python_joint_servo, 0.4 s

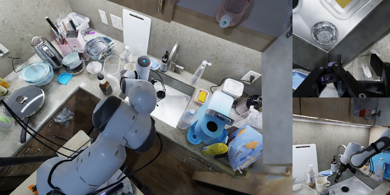R joints -18 55 41 -96 -36 153 -14, 688 275 95, 19 32 -93, -77 64 6, 54. Camera 247 -162 971, 35 29 -89, 64 -77 1
arm.servo_j([-0.312, 0.957, 0.713, -1.673, -0.625, 2.676, -0.244])
arm.gripper.move(0.054)

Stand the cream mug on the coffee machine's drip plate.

arm.servo_j([-0.453, 1.032, 0.911, -1.678, -0.626, 2.639, -0.662])
